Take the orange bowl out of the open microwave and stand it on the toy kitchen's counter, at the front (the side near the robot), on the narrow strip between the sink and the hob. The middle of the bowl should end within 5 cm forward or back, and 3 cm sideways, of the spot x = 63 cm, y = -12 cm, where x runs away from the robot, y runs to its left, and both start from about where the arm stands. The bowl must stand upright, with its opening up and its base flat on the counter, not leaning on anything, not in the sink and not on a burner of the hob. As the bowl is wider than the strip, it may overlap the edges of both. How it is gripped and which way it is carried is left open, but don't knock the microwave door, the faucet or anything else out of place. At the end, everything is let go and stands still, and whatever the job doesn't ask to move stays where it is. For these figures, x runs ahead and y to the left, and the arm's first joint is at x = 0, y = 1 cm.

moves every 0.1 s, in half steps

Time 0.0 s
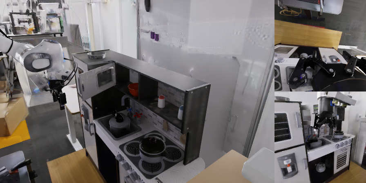C523 R393617470490599509433487573088e327510377

R516490483508516506495
R533480468516530512500
R554468448526550518490
R567456434533562522494
R572448429535568524488
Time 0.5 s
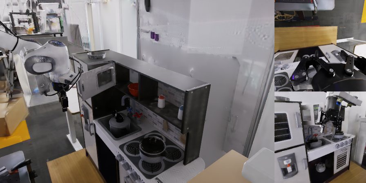C523 R403614463484596523454472585077e327510375

R570444429538570525494
R570442437538570527488
R569442442538570527494
R572442451537570529487
R576442459537570529491
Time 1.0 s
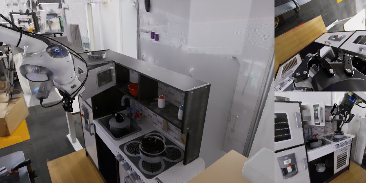C523 R419604451487584552500448585061e325511369

R582442474537570529487
R593440485537570529494
R603442505537572529488
R611446520537572529494
R615458535535572530494
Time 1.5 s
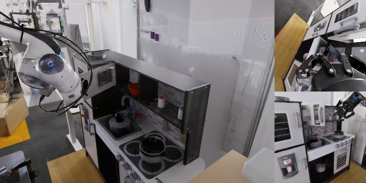C523 R436594450503567574544433559045e326511368

R618466545535572530500
R617476555533570530500
R615480564534570532500
R613486571536570532500
R612490575535570530500
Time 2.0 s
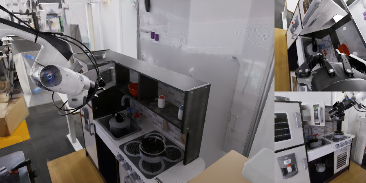C523 R455590459528550582573434516044e335510374

R608496578531564529500
R607500581528558528500
R597502575518540520500
R589506567509524512500
R566504546504514507500
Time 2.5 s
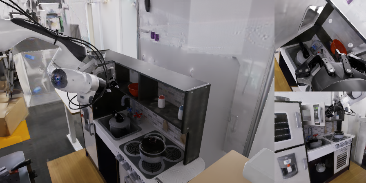C523 R469591471543544579581443487044e345510385

R549500526501510504500
R531496514501508504500
R519490509502506501500
R512488507502506501500
R510490506502506501500
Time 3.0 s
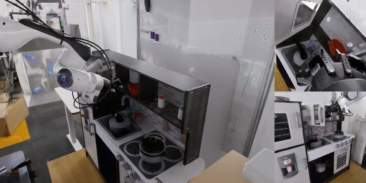C523 R473591473545544578581444485044e348511388

R508494506
R505498505
R503500503
hold
hold
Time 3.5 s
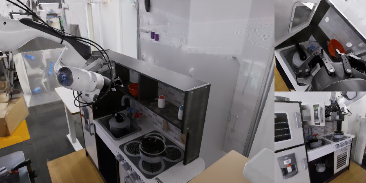C523 R474590474546544577581444483044e349511389

hold
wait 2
R511498511502502506500
R523498523503506512500
R538500539503510518500
R549506551502512522500
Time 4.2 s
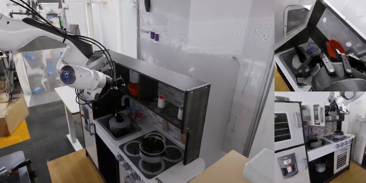C523 R477589477546544577584450478044e351512392

R554520562499508519500
R556532568497506513500
R555542564496502507500
R552546561
R545540552
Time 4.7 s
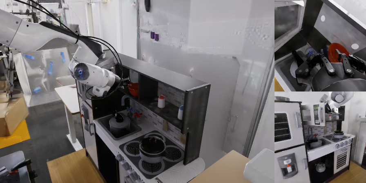C523 R484594489545547576587457475044e359516401

R541532545
R532522533
R528514526
R518506514499502498493
R512500505499502498493
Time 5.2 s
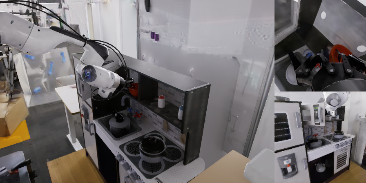C523 R489599495545548575587456476040e364520407

R506496500500500500460
R503494497502500499463
R503494495500500500465
R500496492500500500474
R500496492500500500484
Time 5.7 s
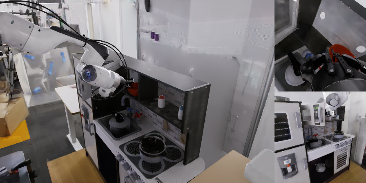C523 R489598495546548575586456475012e365520408

R497496490500500500488
R495496495500498500488
R489494499500498500488
R483492505500492500490
R475490509500488500490
R465484509500482500490
R458478507500476500490
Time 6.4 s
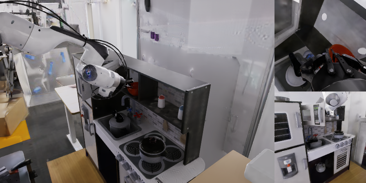C523 R488598497544548576587456478012e365520408

R456474498500476500490
R455470487501478502490
R460476482501482502490
R465484478501486502490
R469492479501490502490
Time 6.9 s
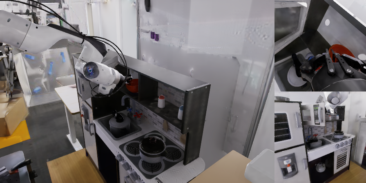C523 R485594498539547579588455484012e363519406

R472496481501490504490
R472498483501490502490
R474496482501492502490
R479494483501494502490
R484494488
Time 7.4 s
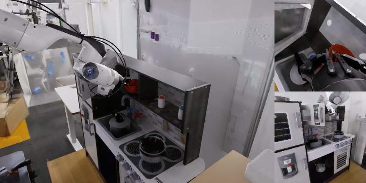C523 R483594496536548580589456487012e362518404

R490494494
R496498499
hold
R503504503
R505504503
R505504505
R505502505
R505502505
R505502505
R505502505
R505502505
R505502505
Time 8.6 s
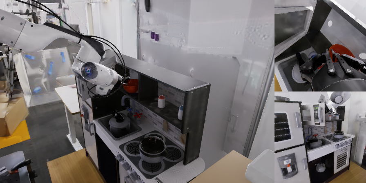C523 R481594496535548581589457487012e361517403

R505502505
R505500505
R505498503
R505498503
hold
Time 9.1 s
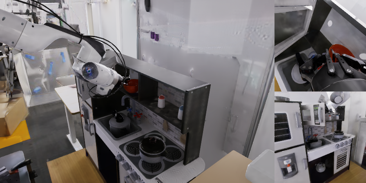C523 R482594496535547581589456487012e361517403

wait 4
R486500487
R472500474
R452500455
R432498433
R412500406500500500490
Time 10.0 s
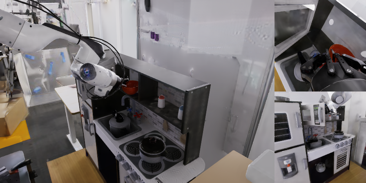C523 R479595493534549580590458487012e359516401

R399500387502500499490
R402520361504498501490
R410540346506498500490
R437578351509496502490
R464606367509496502490
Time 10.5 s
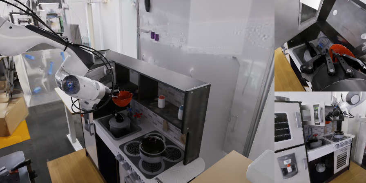C523 R468604469533550580591461486012e352512390

R492630394511496501490
R511646420508498500490
R520652451506498498490
R519652472
R516636489503498495490
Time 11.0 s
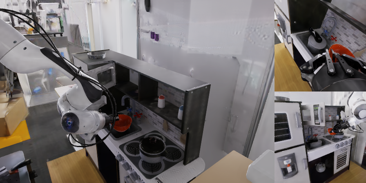C523 R468631456530549582593465486012e364516395

R516618500504498493490
R517594502504500491490
R517576502504500491490
R516552500504502491490
R515532500504502491490
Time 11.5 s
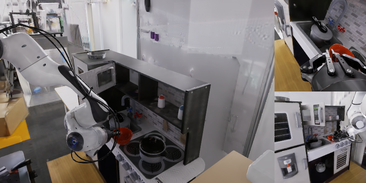C523 R469649456530549582593465487012e375524402

R513514501504502491490
R510506499504502493490
R506506498504502493490
R503506497504502493490
R503506497502502493490
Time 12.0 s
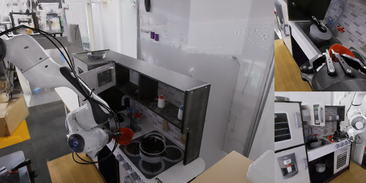C523 R470649456530548582592464487012e377525403

R503506497502502493490
R501506498
R499506496
R497506497
R495506497
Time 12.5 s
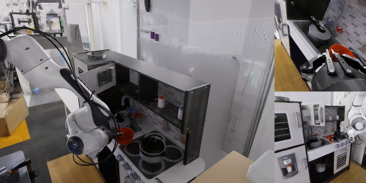C523 R471649456532546583591462486012e377525402

R495506497
R495506497
R495502497499500502515
R495500497499500502515
R495500497499500502533
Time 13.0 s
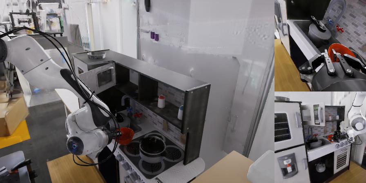C523 R471650456532546583591462486024e378526403

R495496497501500502525
R496488499500500500516
R498484499500500500507
R492476488
R487470475
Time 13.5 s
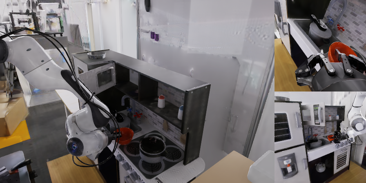C523 R471651455532547582591462486044e378525402

R476454451
R465440431
R454422413
R447406403
R443404412
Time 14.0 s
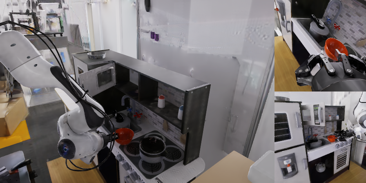C523 R468644441533548581591461487044e372521395

R443406426505500503500
R451428457507498502500
R462452481505498505500
R470472498505498505500
R478484502504498505500
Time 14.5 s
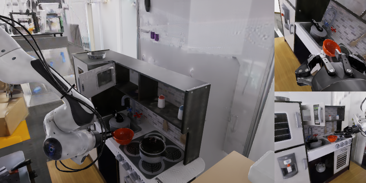C523 R463636434534547582590460485044e364515388

R482486503502498506500
R484486502502498506500
R488484501
R490486501
R494490500
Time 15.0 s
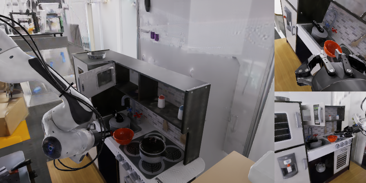C523 R462634434532547582591462486044e362515387

R496496501
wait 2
R502504499
R504504499
R504504499
R504504499
R504504499
R504504499
R504504499
R504504499
R504504499
R504504499
R504504499
R504504499
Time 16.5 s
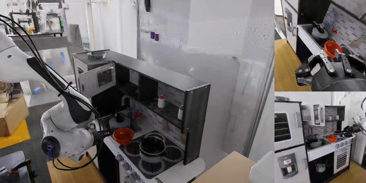C523 R461634434532547583592462486044e361514387

R504502499
R504502499
R504500499
hold
hold
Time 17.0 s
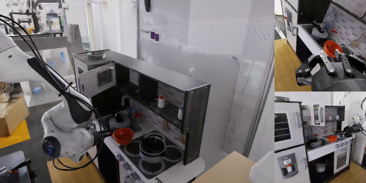C523 R461634434532547582592462486044e361514387

hold
hold
hold
hold
hold
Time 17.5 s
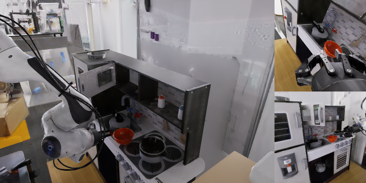C523 R461634434532547582592462486044e362514387

hold
hold
hold
hold
hold
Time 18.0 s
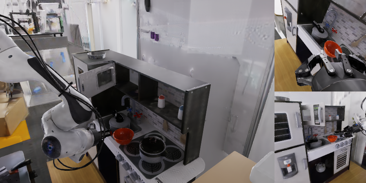C523 R461634434532547582592462486044e362514387

done
